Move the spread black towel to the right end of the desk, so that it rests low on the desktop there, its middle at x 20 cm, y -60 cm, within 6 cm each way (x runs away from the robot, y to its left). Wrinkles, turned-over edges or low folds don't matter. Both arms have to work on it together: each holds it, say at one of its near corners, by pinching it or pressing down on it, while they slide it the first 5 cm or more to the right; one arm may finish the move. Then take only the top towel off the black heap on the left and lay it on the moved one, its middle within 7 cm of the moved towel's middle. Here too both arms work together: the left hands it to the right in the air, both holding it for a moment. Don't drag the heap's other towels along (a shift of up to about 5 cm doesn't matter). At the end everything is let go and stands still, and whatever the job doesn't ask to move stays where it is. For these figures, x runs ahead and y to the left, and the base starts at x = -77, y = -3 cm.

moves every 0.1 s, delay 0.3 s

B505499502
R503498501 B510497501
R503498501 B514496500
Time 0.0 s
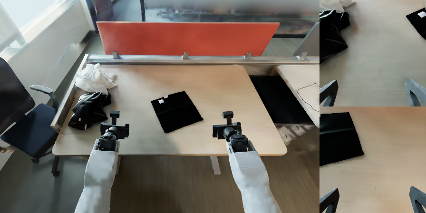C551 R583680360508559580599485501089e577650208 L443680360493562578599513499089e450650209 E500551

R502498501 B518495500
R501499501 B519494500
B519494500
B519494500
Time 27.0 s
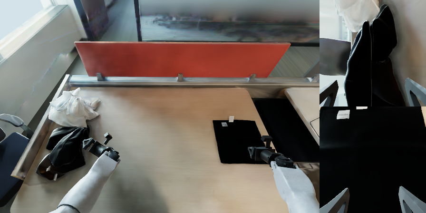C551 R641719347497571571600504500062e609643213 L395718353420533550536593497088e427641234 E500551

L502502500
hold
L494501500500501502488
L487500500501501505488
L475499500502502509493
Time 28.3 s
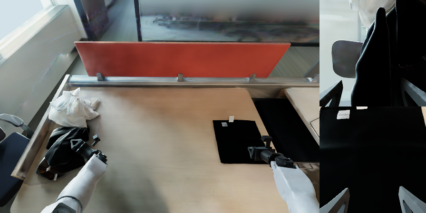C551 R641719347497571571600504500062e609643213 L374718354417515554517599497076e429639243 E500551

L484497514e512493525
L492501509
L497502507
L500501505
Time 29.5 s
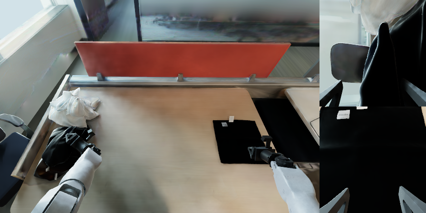C551 R641719347497571571600504500062e609643213 L365716362418515554517599498076e432635255 E500551

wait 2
L505500497
L509499493
L515495487500499498500
L518493482500498496500
L508488485502497485500
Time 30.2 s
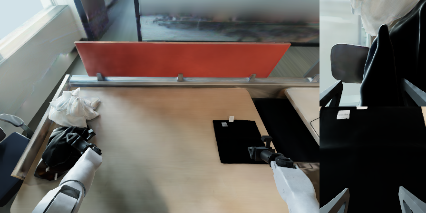C551 R641719347497571571600504500062e609643213 L367716362418515555517598499076e432636253 E500551

L500485490503496476500
L494476496504495474500e477501465
L493471500504495475500e481499473
L497475500504495475500
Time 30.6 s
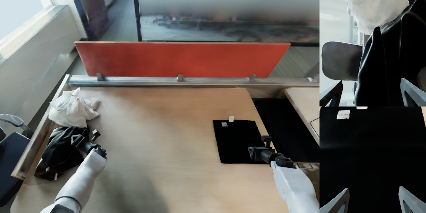C551 R641719347497571571600504500062e609643213 L376714357421532553538593500076e426640238 E500551

L499480498504496474500
L493482496503496474500
L487484494502495474500
L482484495503495475500
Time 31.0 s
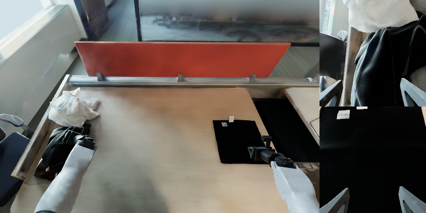C551 R641719347497571571600504500062e609643213 L374704359433554551566575509076e420640229 E500551

L482484496504495476500
L486490496502497483500
L490494496501498489500
L496498498500499494500
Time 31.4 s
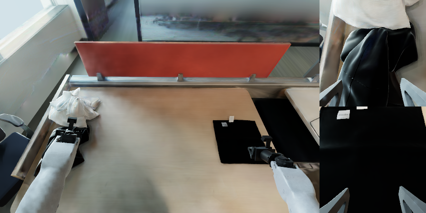C551 R641719347497571571600504500062e609643213 L370698357458575550590539518076e414638225 E500551

L498499498
hold
hold
hold
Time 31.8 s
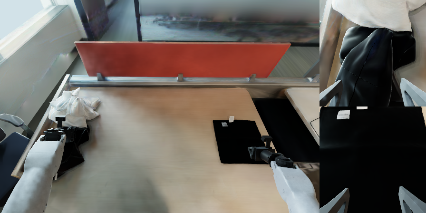C551 R641719347497571571600504500062e609643213 L365696356464578550593530520076e411636224 E500551

L499506503500499501476
L499512507499499502476
L500526515498498505487
L500530526500497507500
L502532526500497506500
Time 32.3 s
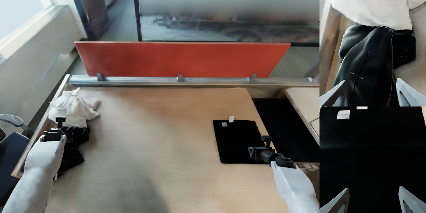C551 R641719347497571571600504500062e609643213 L365698355463579549593531520058e411636226 E500551

L503530522500497505500
L500522512500498503500
L500515504
L501509501
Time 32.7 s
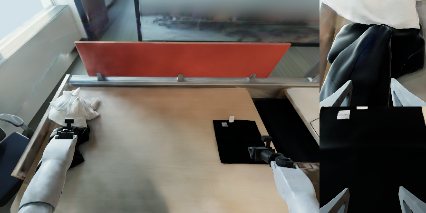C551 R641719347497571571600504500062e609643213 L366713363454576546589540522051e418637237 E500551

L500509498
L499506498
L500504498
L501504498
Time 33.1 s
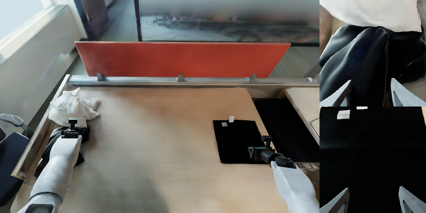C551 R641719347497571571600504500062e609643213 L365716365453575546588541524051e421636242 E500551

L501503498
L501504498
L501504498
L501503498
L501503498
L501503498
L501503498
L501502498
L501502498
L501502498
L501502498
L501502499
L501502498
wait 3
L500501499500500500460
L500501499500500500460
L503502500500501499462
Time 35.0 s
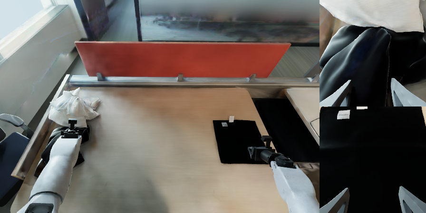C551 R641719347497571571600504500062e609643213 L365717365452575546588542524051e421636243 E500551

L501504497499500500481
L501504497499500500490
L501503498499500500490
L501503498499500500490
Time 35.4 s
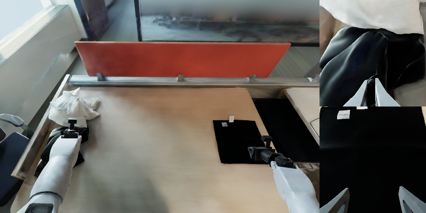C551 R641719347497571571600504500062e609643213 L364716365452574547588542524010e421636243 E500551

L501503498
L500503498
L500503498
L501503498
L501503498
L501503498
L501503498
L500503498
L500503498
L501503498
L501503498
L501503498
L501503498
R498499500 L500497498499500497490
R495499499 L501491498499500494490
R488498499501498501500 L500478499502500485490
R483497498503497501500 L497466501505500479490
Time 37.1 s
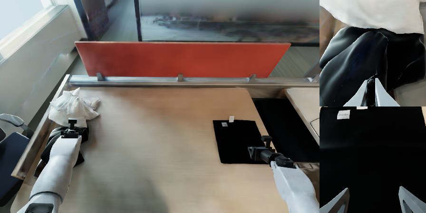C551 R641719347497571571600504500062e608643212 L365716365453575547588541524010e420636242 E500551

R476498495503496501500 L493457503507500477490
R471498493503496501500 L486450507508500479490
R466496494504495501500 L486446510509499478490
R466495494504495501500 L488447511510499478490
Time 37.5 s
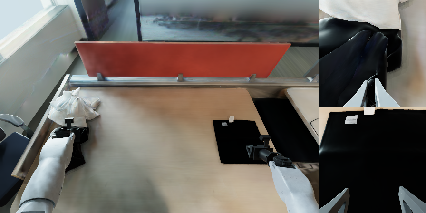C551 R635716348494568573600505504062e607643210 L370711362480585548597509524010e416635237 E500551

R466496494504495501500 L492442511512500484490e476488491
R467495494505495501500 L494438510513501489490e477490485
R466495494505495501500 L497435507514502495490
R466496493504494501500 L499432507515501498491
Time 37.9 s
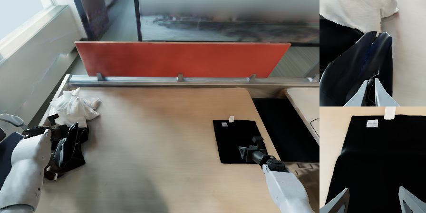C551 R622714346488563577599506511062e604644205 L370695363510581558593472524010e408633233 E500551

R466496493504494501500 L517435509516502498491
R468495494504495501500 L531441511517503498491e500503480
R468495494504495501500 L549461513511504500491e505505487
R466495494504495501500 L560480512505505503491
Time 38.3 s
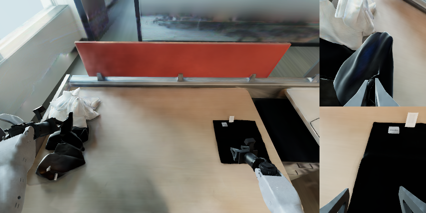C551 R608712344480557580598507519062e601645200 L372672363518568571590460515010e405632225 E500551

R467495494504495501500 L562488514503504504491
R467495494505495501500 L565489517504504503491
R467495494505495500500 L564491518504504503491e512506506
R467495494504495500500 L562489519505504503491e508503507
